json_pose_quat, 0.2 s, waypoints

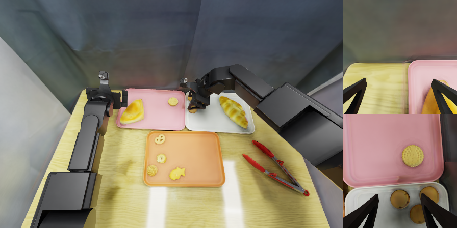R 595 -69 70, 7 44 -89, 99 -11 2, 64. L 614 262 109, 85 8 -52, 1 -99 -14, 99. Base. Camera 215 25 615, 50 -2 -86, 0 -100 2
{"right": {"position": [0.595, -0.069, 0.070], "rotation": [0.144, -0.724, -0.651, -0.179], "gripper": 0.064}, "left": {"position": [0.614, 0.262, 0.109], "rotation": [0.063, -0.872, 0.030, -0.485], "gripper": 0.099}, "base": [0.000, 0.000, 0.000]}

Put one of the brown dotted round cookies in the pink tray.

{"right": {"position": [0.600, -0.091, 0.053], "rotation": [0.144, -0.713, -0.667, -0.159]}}
